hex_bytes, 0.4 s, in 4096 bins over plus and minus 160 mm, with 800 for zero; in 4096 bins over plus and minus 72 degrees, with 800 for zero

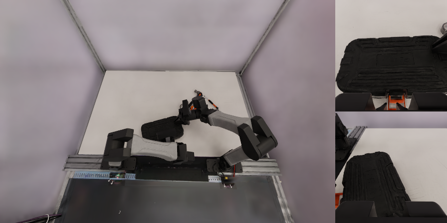R 49 769 362, -90 43 1, 1 1 100, 10. L -17 778 224, -25 64 73, 96 5 29, 16. Camera 843, 0 87 49, 100 0 0

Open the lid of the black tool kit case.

800800800800800800DCC801802805800804801C9D
